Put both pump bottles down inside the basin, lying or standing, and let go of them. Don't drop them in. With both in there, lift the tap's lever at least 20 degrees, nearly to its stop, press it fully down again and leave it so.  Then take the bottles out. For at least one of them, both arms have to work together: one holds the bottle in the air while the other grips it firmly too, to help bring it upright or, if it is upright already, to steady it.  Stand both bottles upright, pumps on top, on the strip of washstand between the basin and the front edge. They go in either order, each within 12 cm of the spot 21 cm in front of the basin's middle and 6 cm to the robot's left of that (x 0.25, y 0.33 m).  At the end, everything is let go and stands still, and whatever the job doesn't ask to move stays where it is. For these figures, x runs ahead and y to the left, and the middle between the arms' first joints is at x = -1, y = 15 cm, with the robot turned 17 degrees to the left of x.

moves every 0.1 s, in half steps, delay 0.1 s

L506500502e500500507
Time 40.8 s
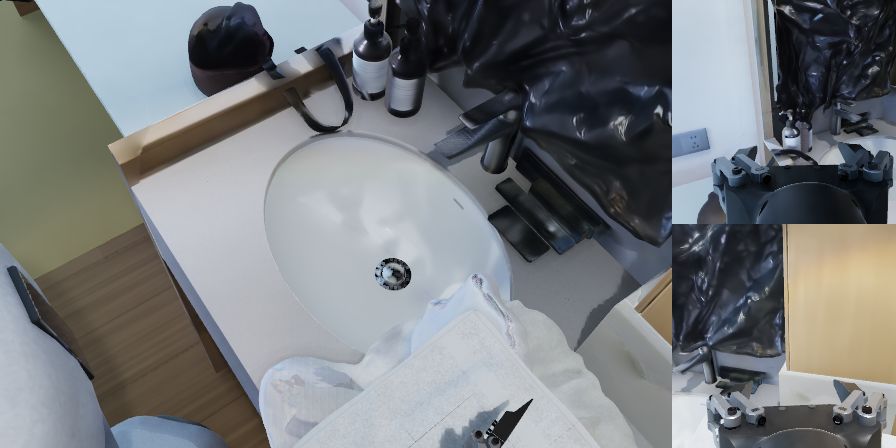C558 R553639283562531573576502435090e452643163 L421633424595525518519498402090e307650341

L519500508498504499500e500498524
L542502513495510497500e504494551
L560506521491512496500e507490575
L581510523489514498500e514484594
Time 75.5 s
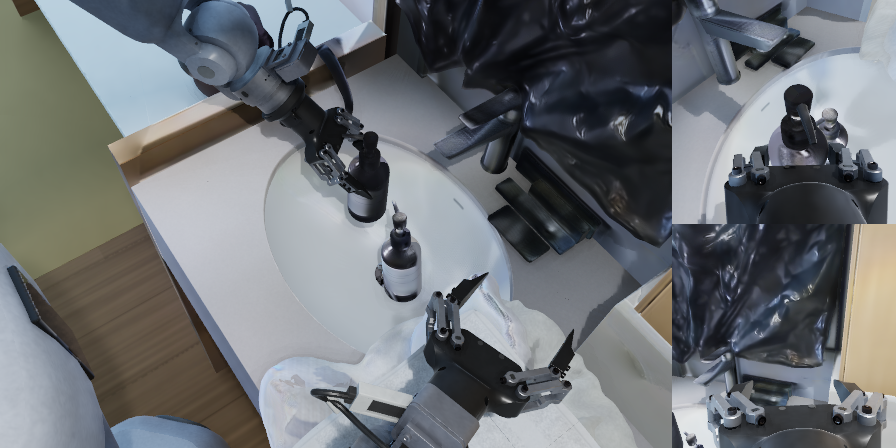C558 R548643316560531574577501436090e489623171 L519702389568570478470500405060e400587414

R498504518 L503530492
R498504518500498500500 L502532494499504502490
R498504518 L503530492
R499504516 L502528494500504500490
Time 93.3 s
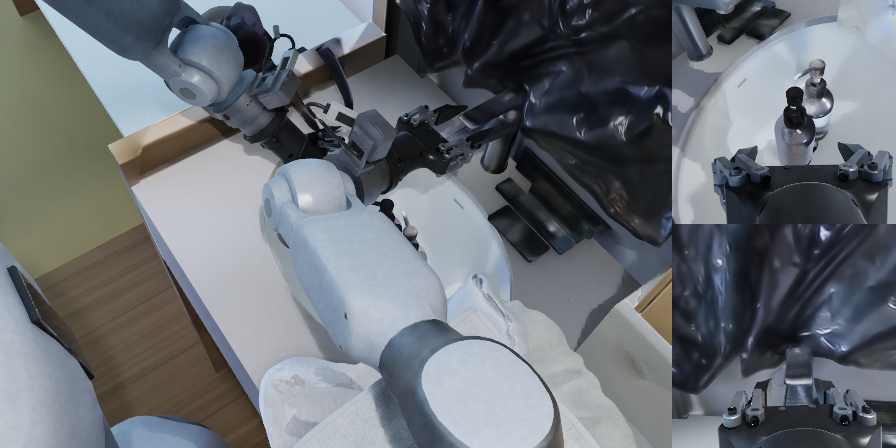C558 R552674397576526560562501422052e531621275 L512709384564573477464502407089e400589415

R504498498 L521522495
R502498497 L521522495501498498500
L521520495
L512512493
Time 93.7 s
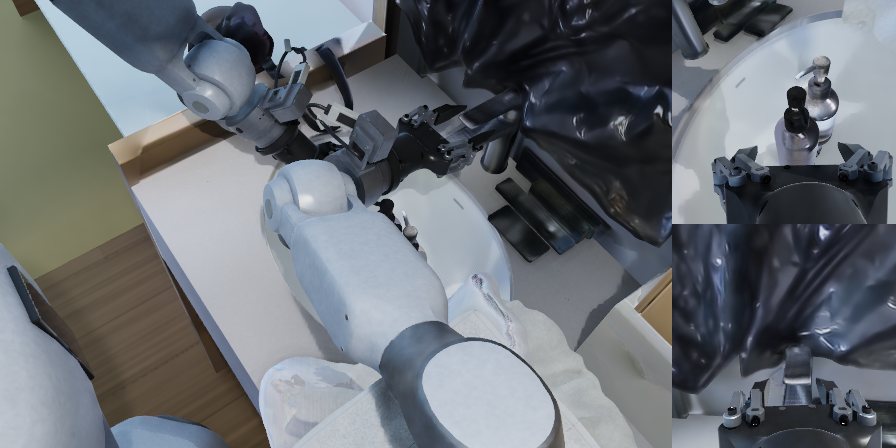C558 R552674397576526560562501422053e531621274 L515714383565573478465503406089e406591415

R499498497 L514512497
R496496495 L519518496
R492496494 L521522495
R492496494 L521520495
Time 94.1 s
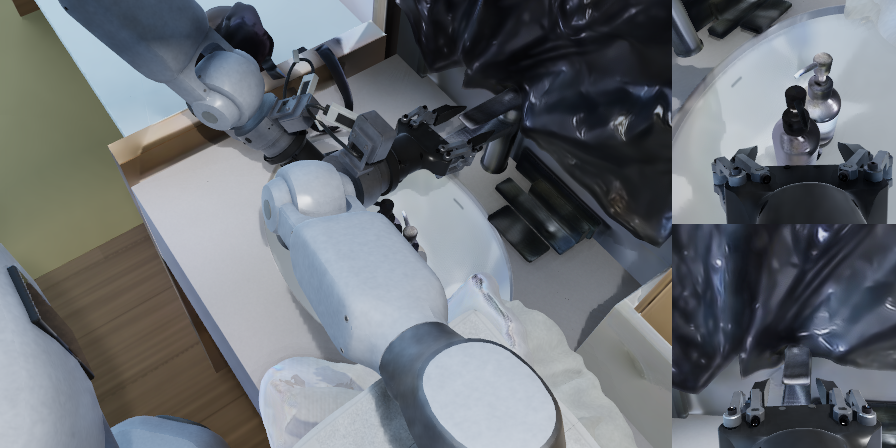C558 R551674396576526560562501421053e531621274 L518717382565573478465503406089e410594415

R492496494499500502500 L521520495
R495496497 L518516495
R488492492 L515516496
R480492487498500503500 L517514497
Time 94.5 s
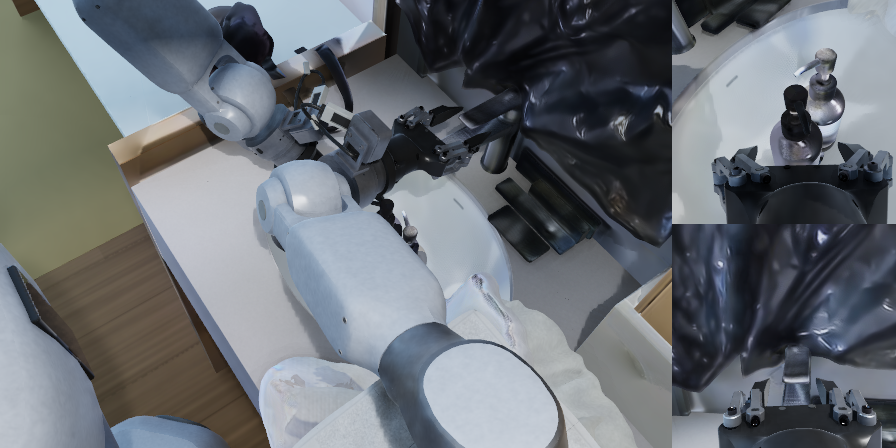C558 R550673394576526560562501421053e531620273 L521721380565573478465503406089e415596414

R474490485 L517516497
R477486484498500503500 L517514497
R478492486 L515514496
R477490487498496503500 L512508496
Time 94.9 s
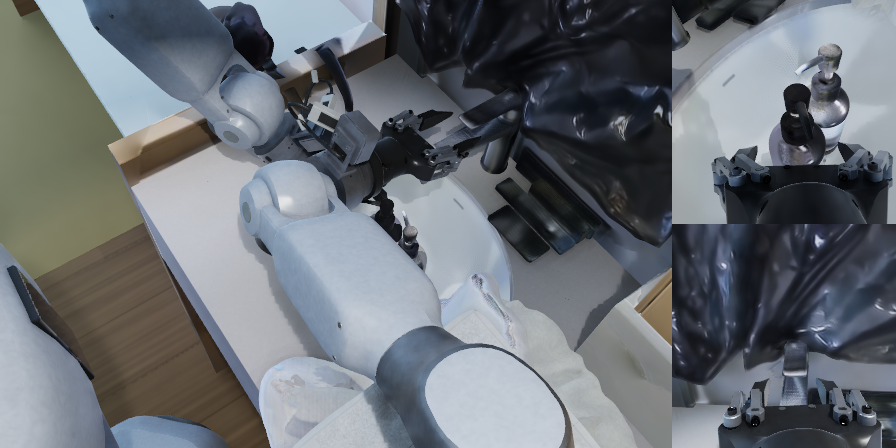C558 R545671391575529559561501421053e531618271 L524724380565573478465503406089e418599414

R476494486498492503500 L508506498
R477490484498490503500 L507504500
R474492485498490503500 L507504500
R482492491499494502500 L507502500
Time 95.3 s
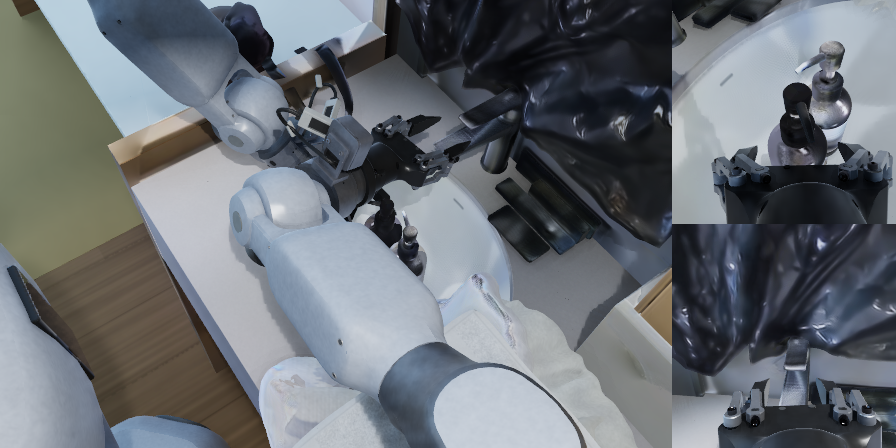C558 R541670388571532563566501425053e532616267 L525726379565573478465503406089e420600413

R481498489499488502506e503480473 L506502499501500498460
R477498487498478503506e506478451 L507502497501500498460
R479498481496478502505 L505502496500500500460
R476500482496478502506 L506500499500500500460
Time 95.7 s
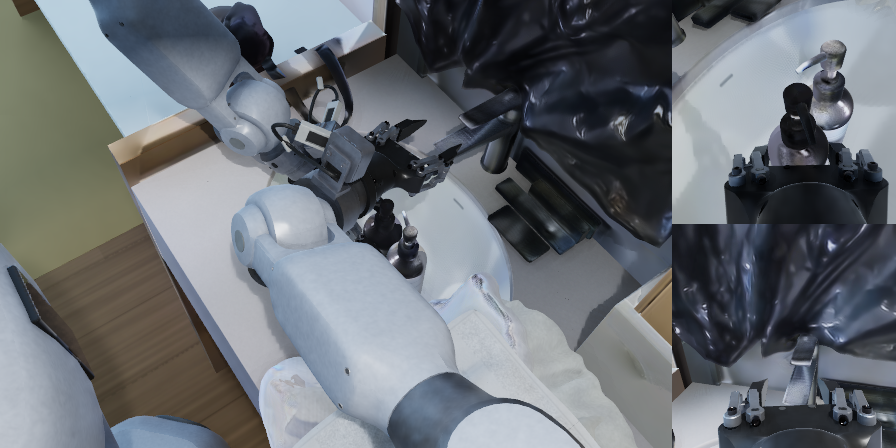C558 R537669385562535570575501434058e533613258 L526726379565573478465504406060e421600413

R472502484498474503505 L503500499500500500460
R477500480499476502500 L503500499500500500460
R477500480497476501505
R475502483496474502505
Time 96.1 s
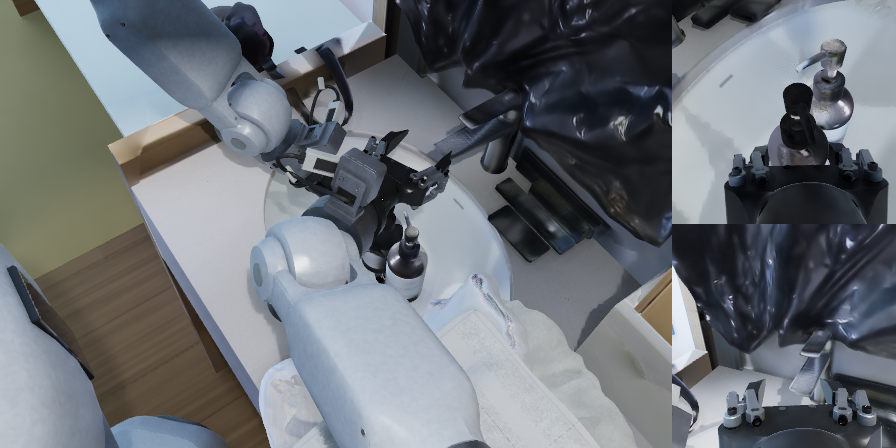C558 R531669382547537580586501449064e534611245 L526726379565573478465504406060e421600413

R481500482496478502500
R479500481497478501505
R475498483497474501505
R479502481496476502500
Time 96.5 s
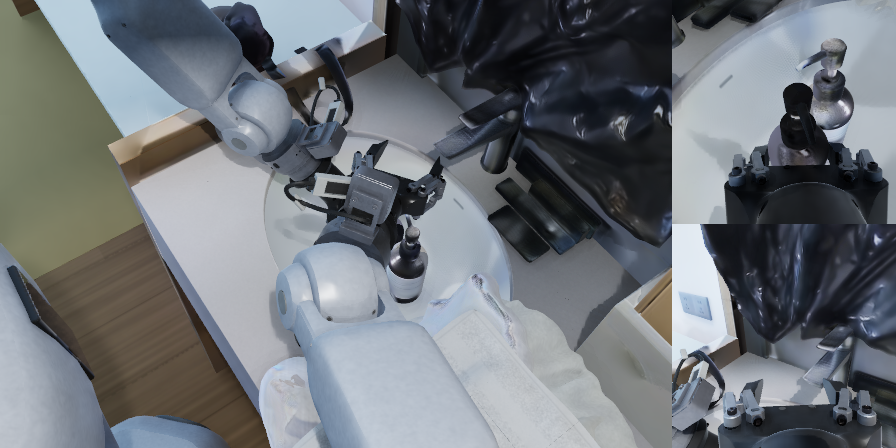C558 R526669378531539587594501466070e532609234 L526726379565573478465504406060e421600413

R482498481497478501506 L499496502
R479500481496476499505 L498492503
R481500482496478499500 L497488505
R487500484497480501505 L496478507
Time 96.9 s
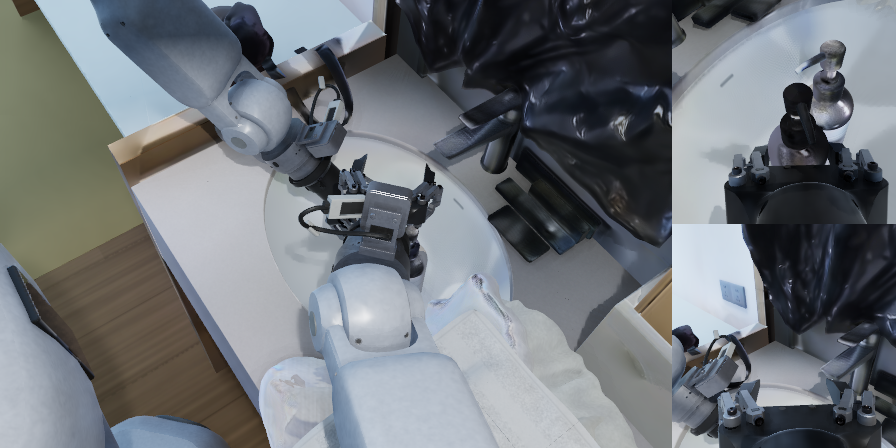C558 R521669375515542590599501483075e530607225 L525725380565573479465503406060e420599413

R486500486497480501500 L494472508
R488500485496480499500 L493468510
R491500489498486499500 L496476507
R497500491498490499505 L495476504
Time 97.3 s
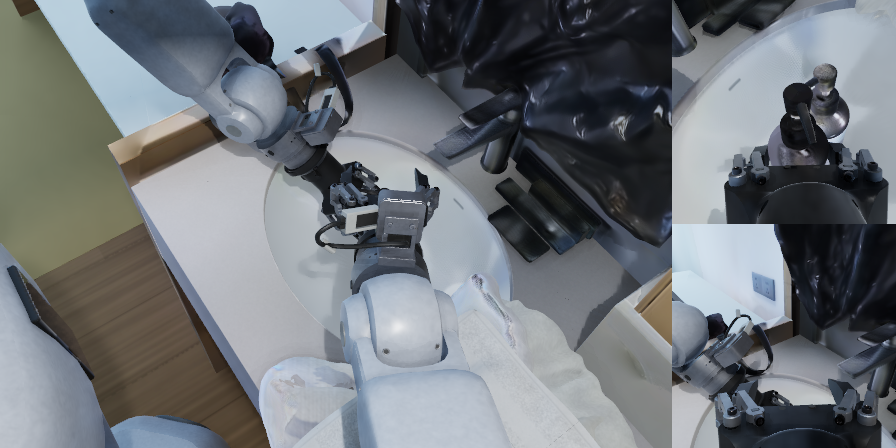C558 R518669372502544590600501497079e529606221 L524721381565573479465503406060e416596414

R489502491497488501505 L492472504
R494500491498488499500 L491468506499500497490
R494500491498488499500 L494468506
R494500491497488501500 L492468504497502498490
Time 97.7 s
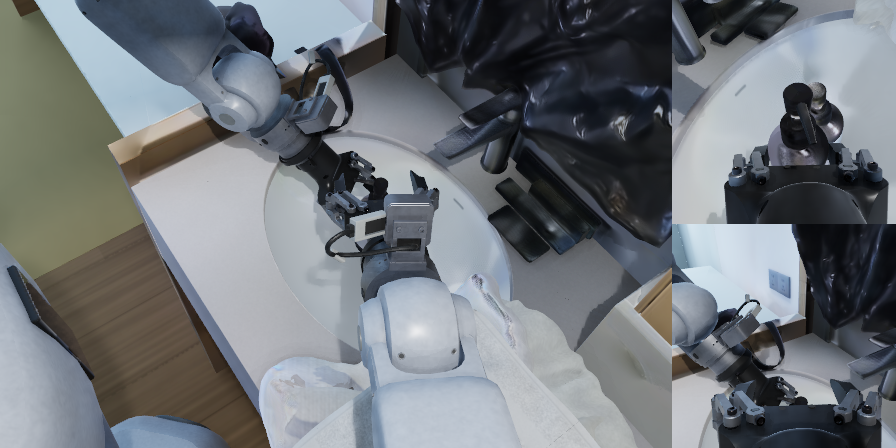C558 R515669370494545589600501507084e528605219 L522716382565573478465503406060e413593414

R496500492497490501500 L494472506
R497502493498492499500 L493474507
R494502494500492500500 L492470502
R494500494500492500500 L492466502499502497490
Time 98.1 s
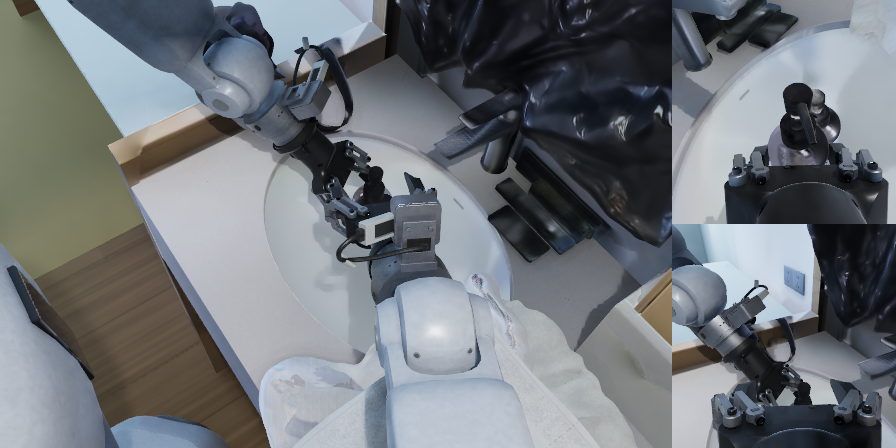C558 R514669369487546588599501514084e528605218 L520711383565572477465502406060e408591414

R494500494498492499500 L492468504e468492505
R494500494498492499500 L492470504498502499490
R496500492498490499500 L494466501
R496500492498490499500 L496464502498502496490
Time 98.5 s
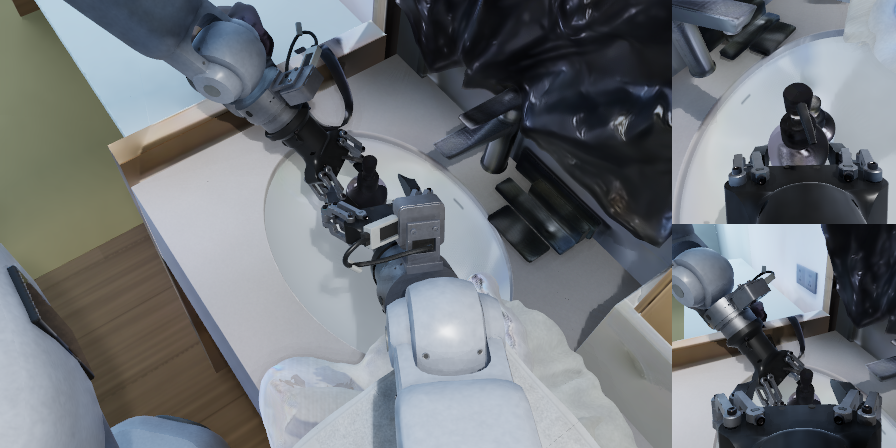C558 R512669367481547586598501521084e527604218 L518705384565572475464501407060e403589415

R501500496 L494474501
R499502497500498500506 L493478503
R498502496500496500506 L493472500
R499502497 L494468501
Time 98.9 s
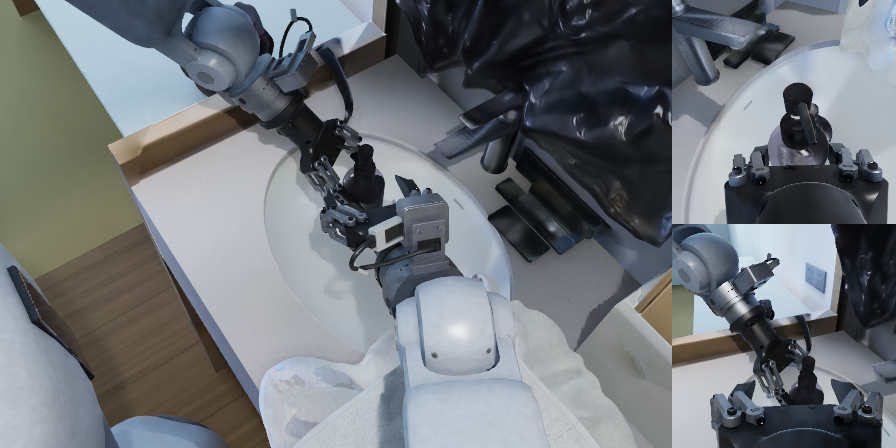C558 R511669366478547585597501525088e527604218 L517700384566571474463501407060e398587414

R499502497500498500500 L493466500499502497490
R497500498500496500500 L493468500
R498500499 L493468500
R498500499500496500500 L493468500498502499490
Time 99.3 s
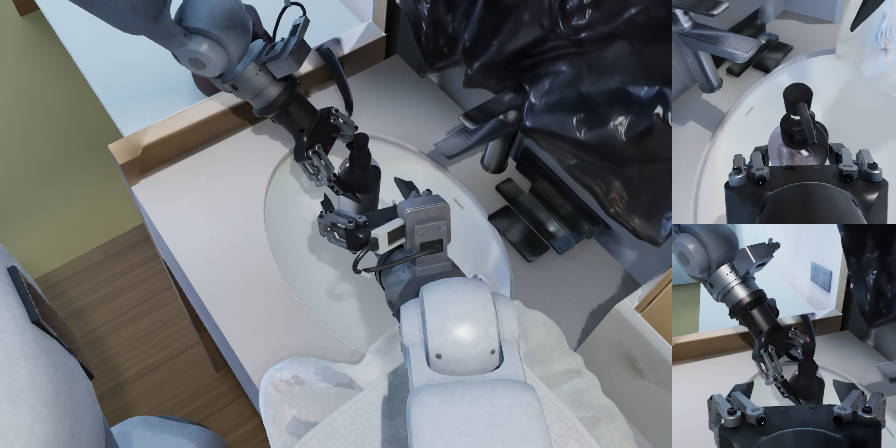C558 R511669366477547585597501526089e527604218 L515694384566571474462501407060e394585414

L496474499
L496476502
L496472499
L495466497499502497490
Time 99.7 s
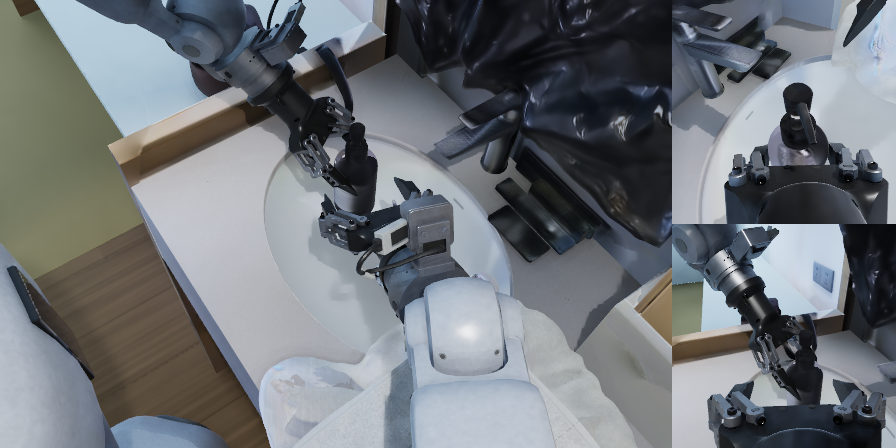C558 R510669366475548584596501527089e527604218 L514690384565570473462500408060e390583413

L495466497
L495468497
L495468497500502500490
L495466497
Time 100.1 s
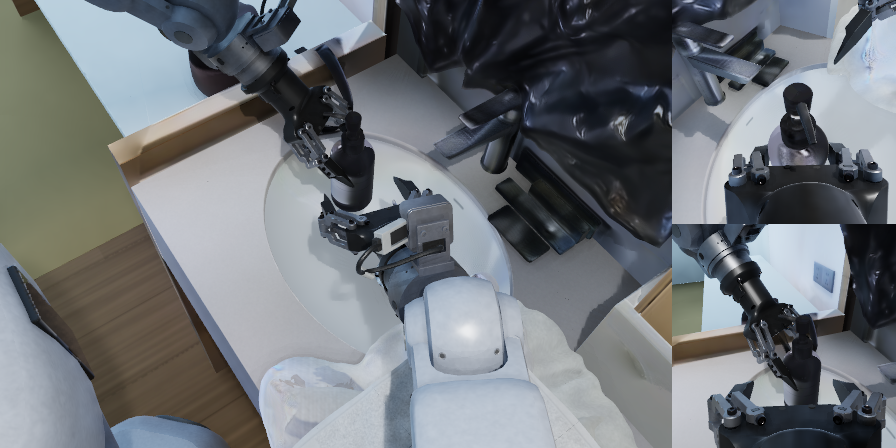C558 R510669366475547584596501528089e527604218 L512684383565570471460500408060e387581412

L498474499
L497476498499502497490
L495476497
L498474499
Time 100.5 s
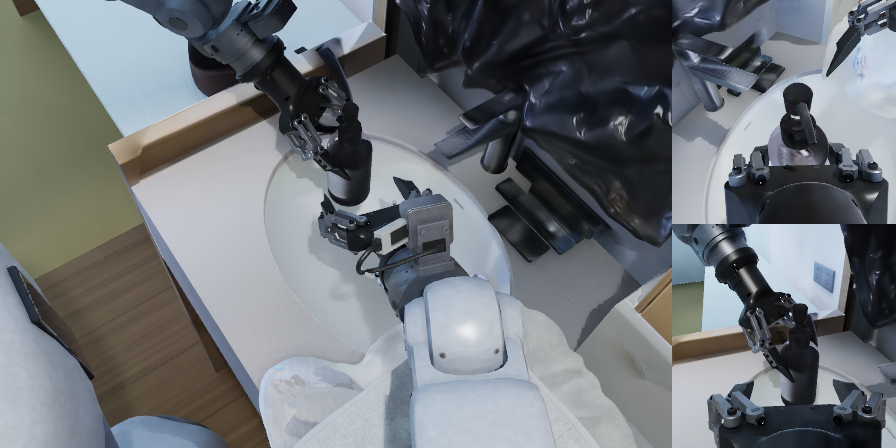C558 R510669366475547584596501528089e527604218 L512679383565570471460500409060e384580411

L498476496
L498478496
L497480498
L498480499498502499490
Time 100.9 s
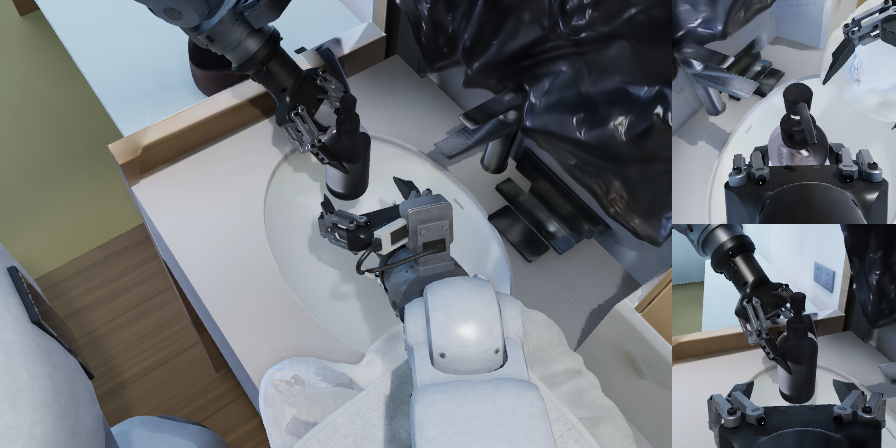C558 R510669366475547584596501528089e527604218 L511676383565570471459500409060e382579411

L498482499
L501484503
L500484500
L498486499
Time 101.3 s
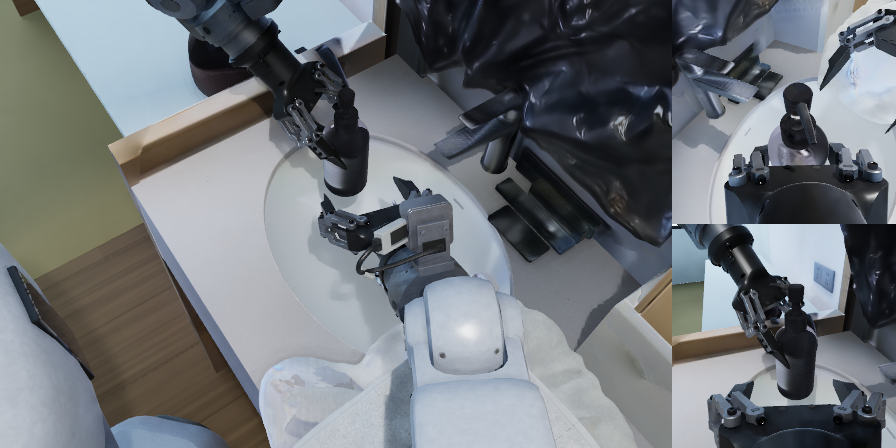C558 R510669366475547584596501528089e527604218 L510673382565570470459499409060e380578410

L499486497
L499490497
L499490497501502498490
L498488499
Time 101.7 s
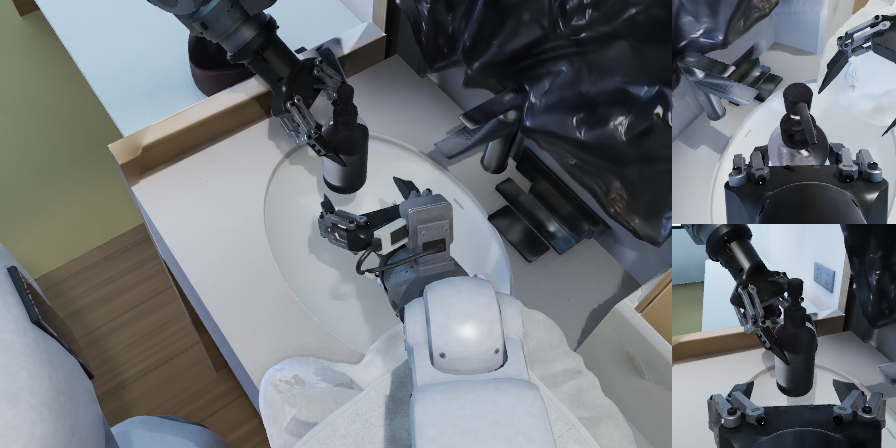C558 R510669366475547584596501528089e527604218 L510672382565570470458499409060e379578410

L500486500
L498488499
L498488499
L498486499
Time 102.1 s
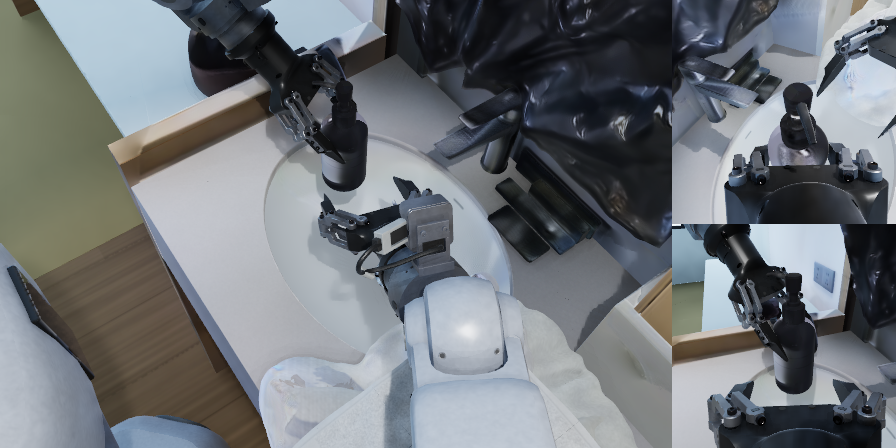C558 R510669366475547584596501528089e527604218 L510670382565570470458500409060e379577410

L498486499
L499490497
L499494497
L501496498
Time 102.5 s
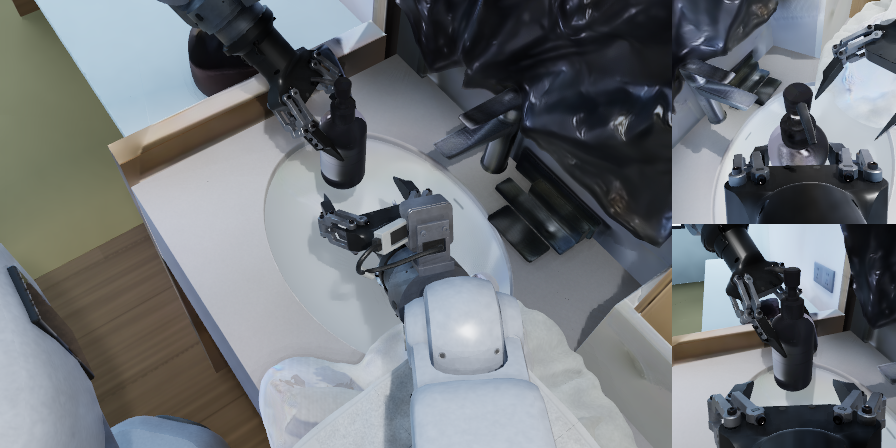C558 R510669366475547584596501528089e527604218 L509669382565570470458500409060e378577409

L500496500
L500496500
L500496500
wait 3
R497506515
R493514529
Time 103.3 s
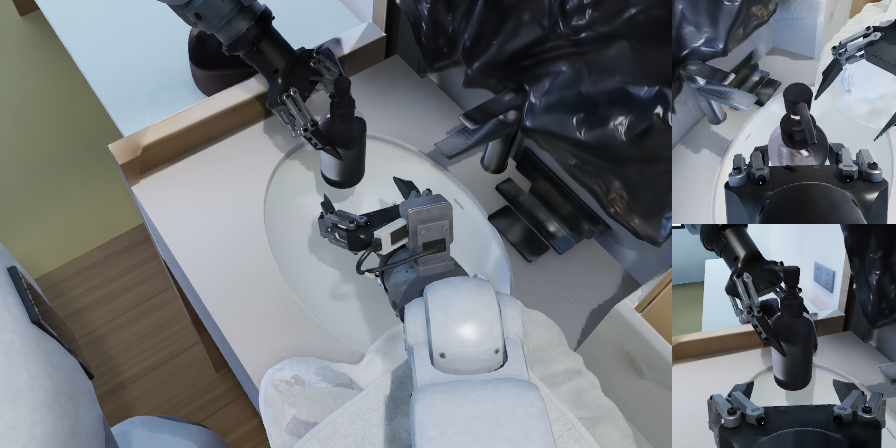C558 R510669367475548584596501528089e528604220 L509668382565570470458500409060e377577409

R487524544
R485528555
R486526553
R494514530
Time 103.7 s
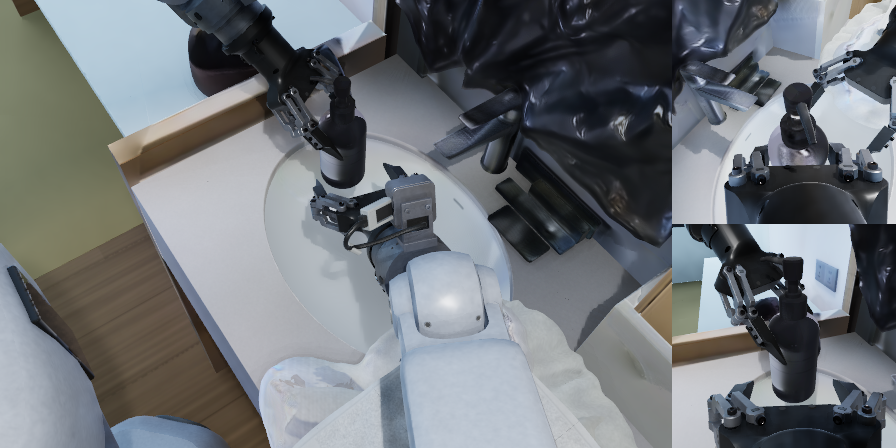C558 R507675377475548584596501528089e531605230 L509668382565570470458500409060e377577409

R496512524
R495514528
R491514528
R496510524
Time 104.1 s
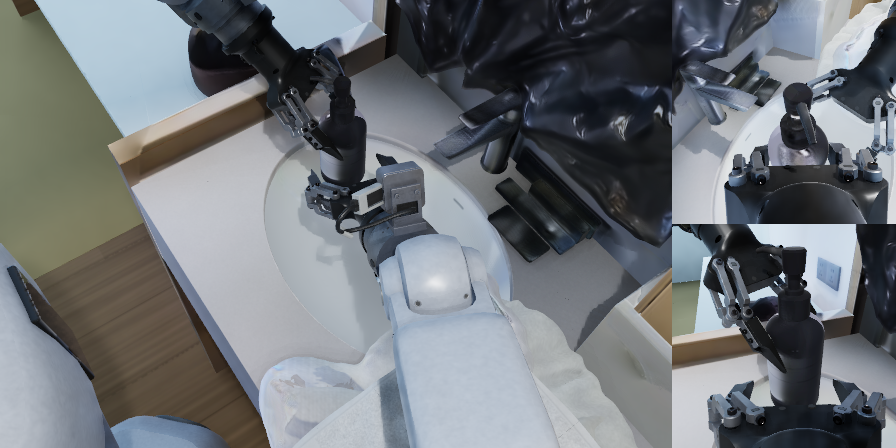C558 R506677382475548584596501528089e532606236 L509668382565570470458500409060e377577409

R497508519
R497506515
R498506513500502500500
R498506513
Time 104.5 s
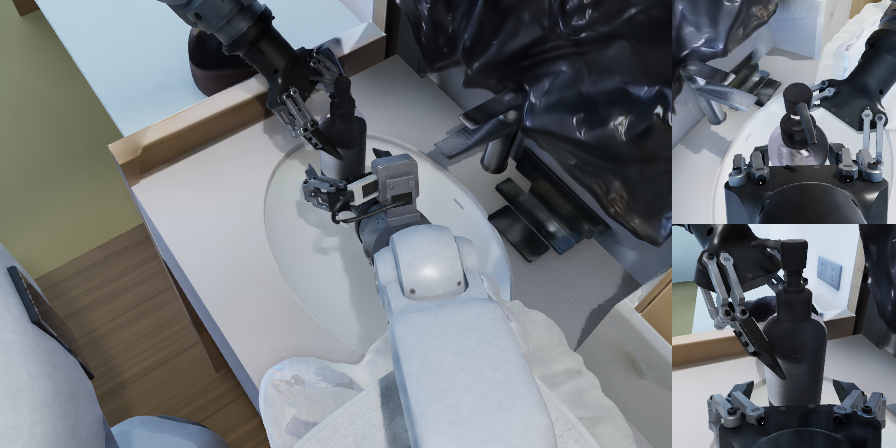C558 R505679385475548584596501528089e533607240 L509668382565570470458500409060e377577409

R497506512
R498504511500500500460
R499504509500500500460
R499502504500500500460
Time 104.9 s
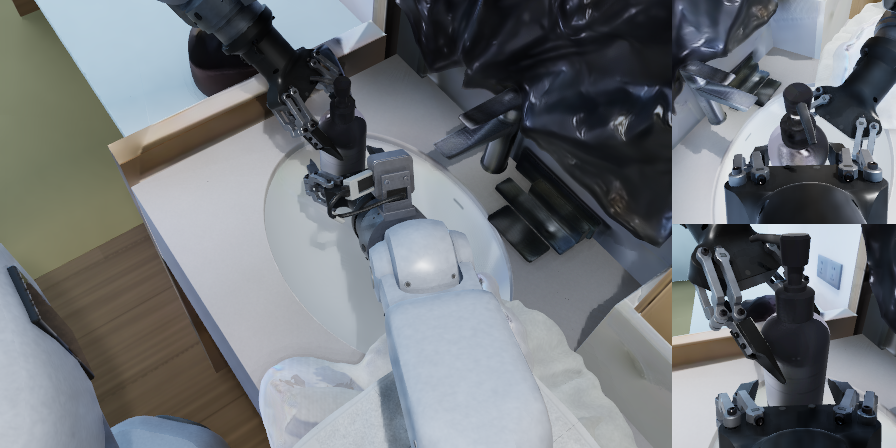C558 R504680387475548584596500528060e533607242 L509668382565570470458500409060e377577409

R499500502500500500460
R500500500500500500460
R500500500500500500460
hold
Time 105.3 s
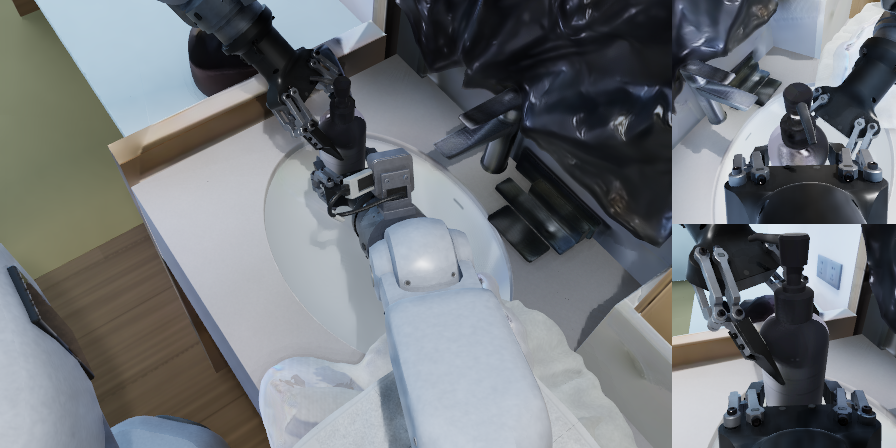C558 R504680387475548584596500528060e533608243 L509668382565570470458500409060e377577409

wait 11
R500500500500500500530
R500500500500500500530
R500500500500500500526
R500500500500500500509
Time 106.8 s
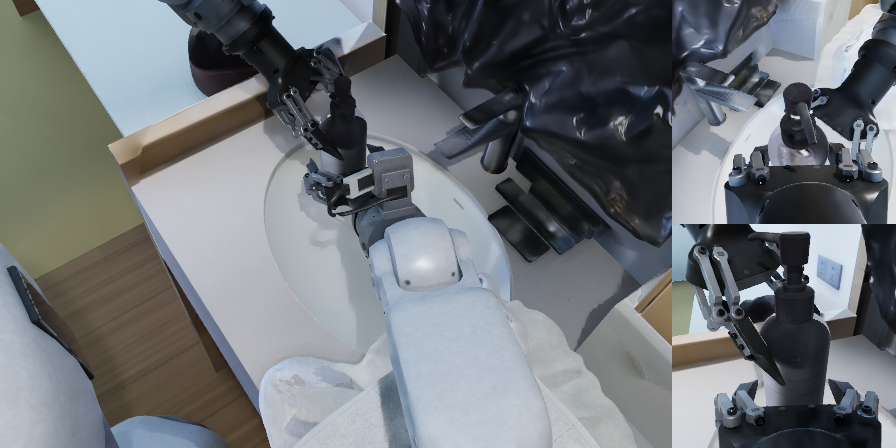C558 R504680387475548584596500528087e533608243 L509668381565569470458500409060e377577409

hold
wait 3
R502494489
R505488479
R506490480
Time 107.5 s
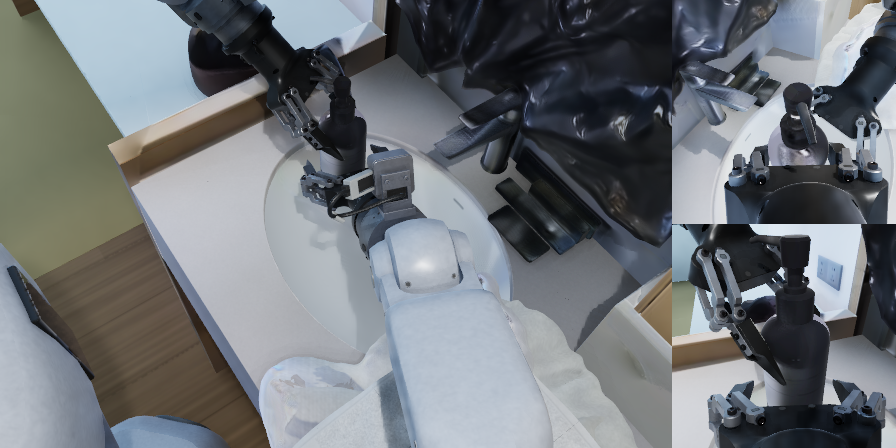C558 R505679386475548584596500528088e533607241 L509668382565569470458500409060e377577409

R506490480
R507488476
R508486474
R506488473
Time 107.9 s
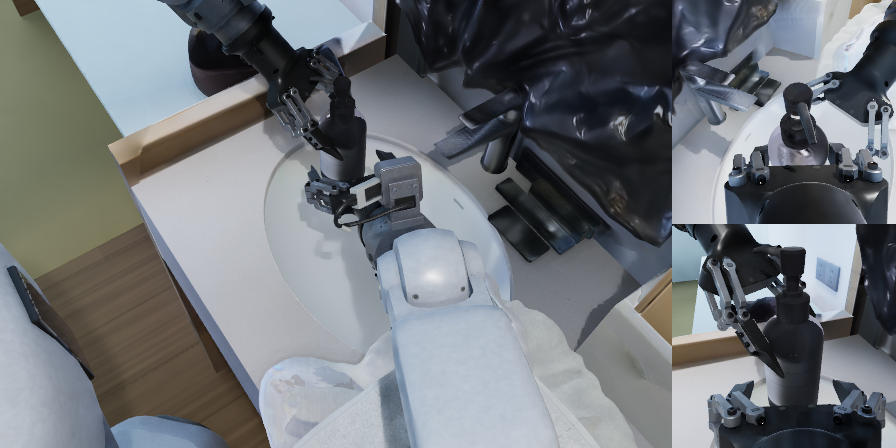C558 R506676381475548584596500528088e532606236 L509668382565570470458500409060e377577409

R506488473
R508488474
R506488477
R506488477 L499502497
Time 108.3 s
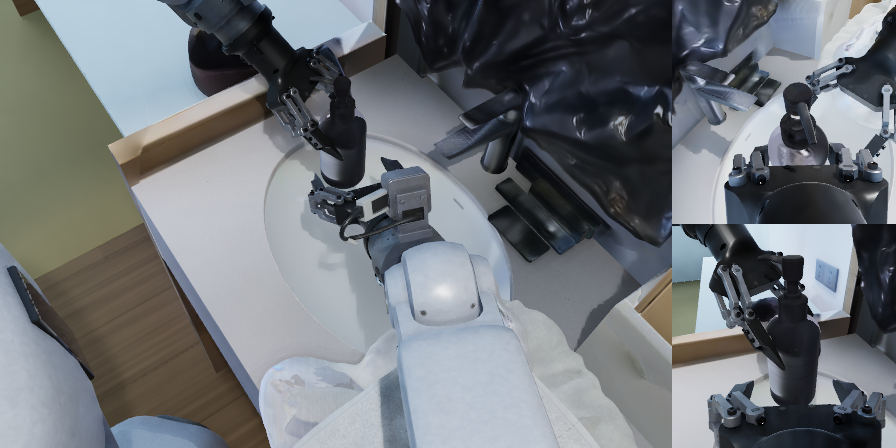C558 R508674376475548584596500528088e531605230 L509668382565570470458500409060e377577409

R507488476 L496502495500502500490
R508488474 L492502490
R508486474 L493502488
R507486476 L495502489500502500490
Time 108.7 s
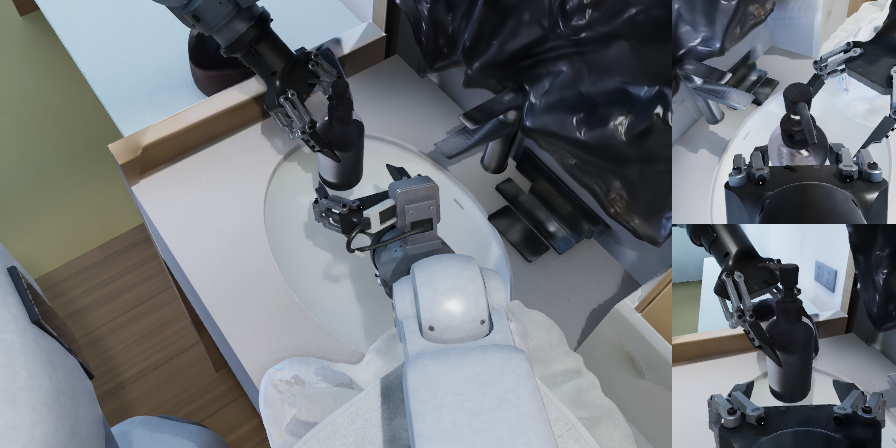C558 R509671371475548584596500528088e529604224 L508669381565570469457500410060e377577409

R507486476 L494502491
R506488473 L494502491498504499490
R506490477 L494502491
R506490480 L492504487
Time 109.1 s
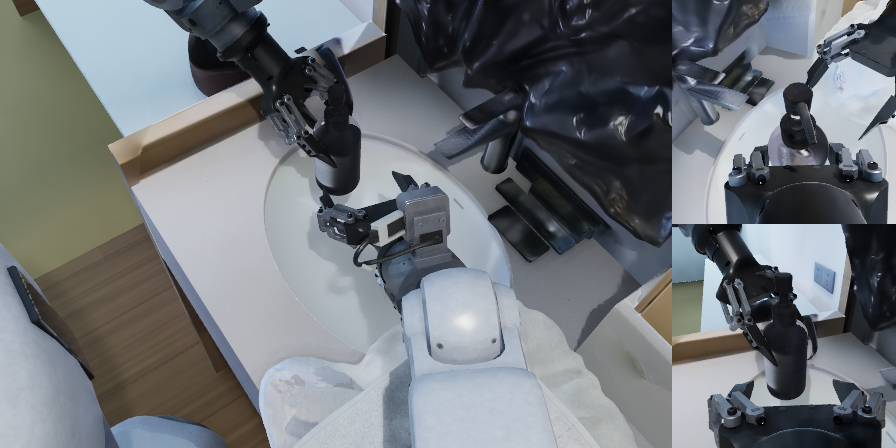C558 R510668367475548584596500528088e527603219 L507669379564569468455500410060e376578409

R506488477 L486506481500504500490
R508486474 L482506476
R508486474 L484506477500504500490
R508486474 L482508476500506500490
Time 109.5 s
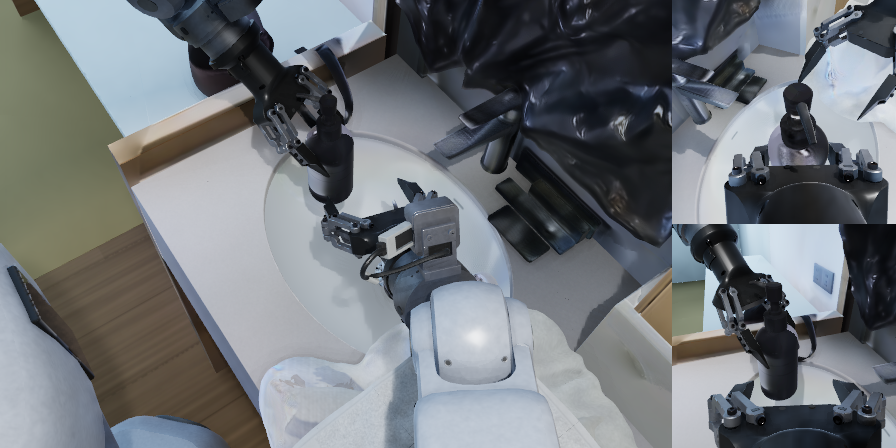C558 R512666362475548584596500528088e525603213 L504670375563570467453500411060e374578409

R508486474 L483508479
R507486476 L482506476497504501490
R506490480 L487504479
R505490479 L486506481500504500490
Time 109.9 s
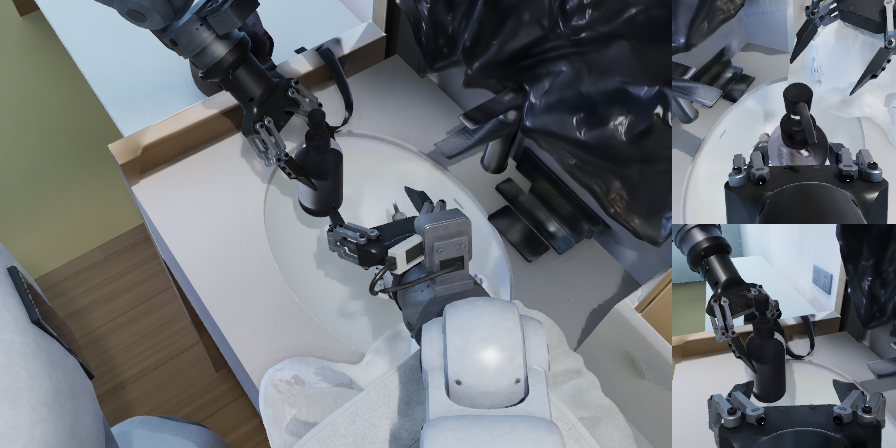C558 R513663357475548584596500528088e523603208 L501672371562570465451500413060e373579410

R506490477 L483506479500506500490
R507488478 L482506473
R507488478 L482506473498504499490
R506488477 L482508473498506499490
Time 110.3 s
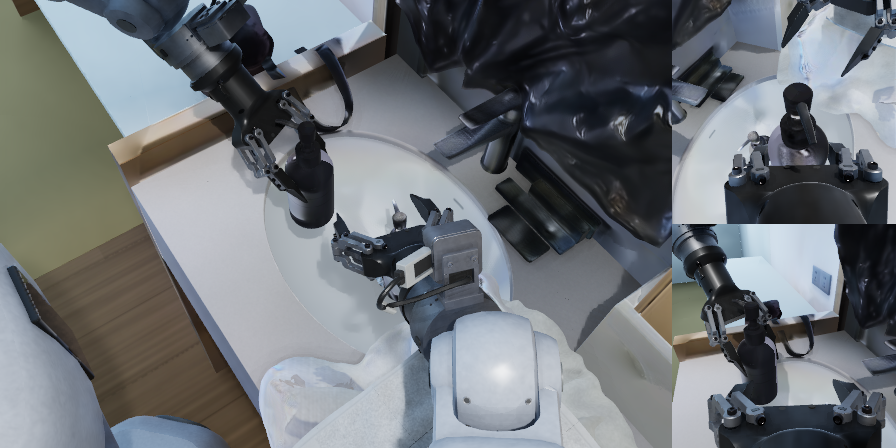C558 R514661353475548584596500528088e520604204 L498673367561570463448500414060e371580410

R506488477 L482508476500506500490
R505488479 L481508475
R505490482 L484506477498504499490
R504494486 L482508476497506501490
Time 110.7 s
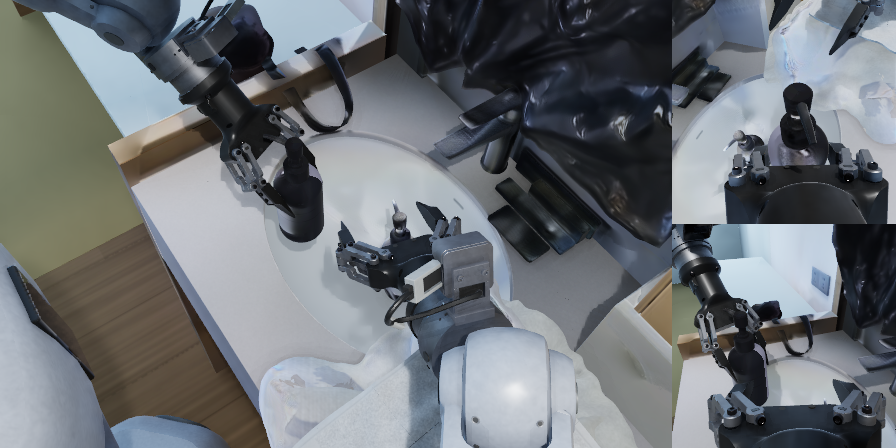C558 R515658349475548584596500528088e518604200 L494675363560570461446500416060e369581410

R502496489 L482508476
R501496491 L481508475500506500490
R501496491 L481508475500506500490
R502496489 L482506473498504499490
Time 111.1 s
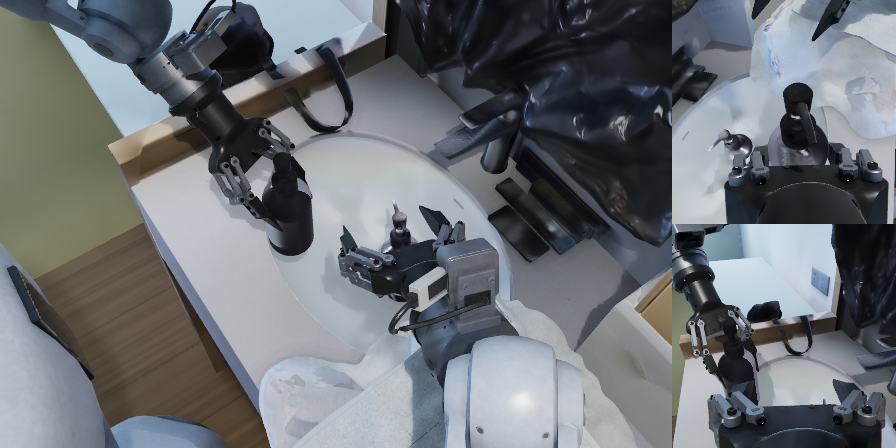C558 R516657347475548584596500528088e517605198 L491677359558570459443500418060e368582410

R502496489 L482506473500504500490
R503496492 L479508474500506500490
R503496492 L483508479
R502498494 L484508477497504501490
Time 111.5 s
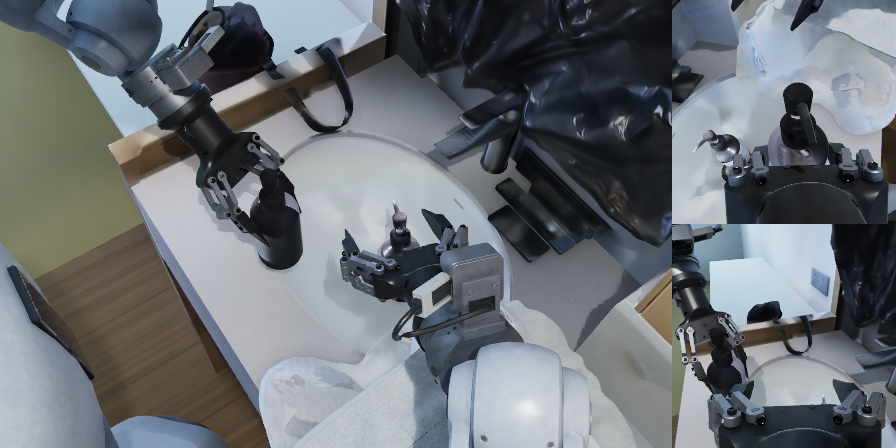C558 R516657345475548584596500528088e516605197 L487679354557570458440500420060e367583410

L482508476498506499490
L481512475
L481512475499504502490
L482510476
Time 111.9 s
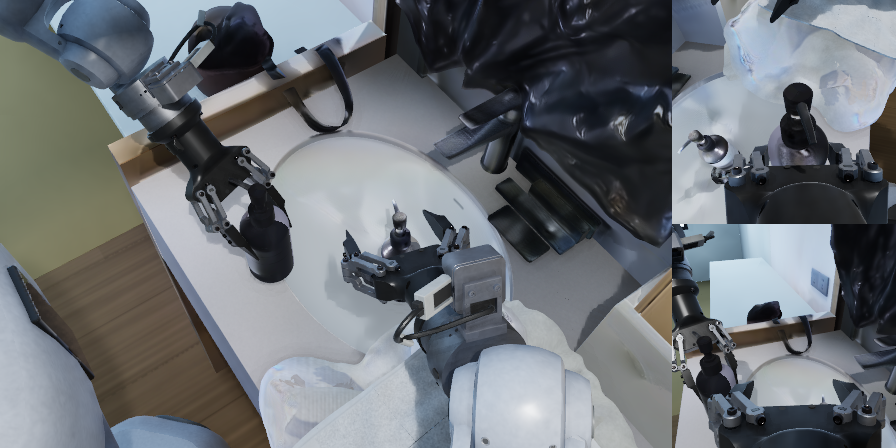C558 R517656345475548584596500528088e516605196 L484681350556570456438500421060e366584410

L485510480499504502490
L485510480498506499490
L485508483e494514506
L490506486
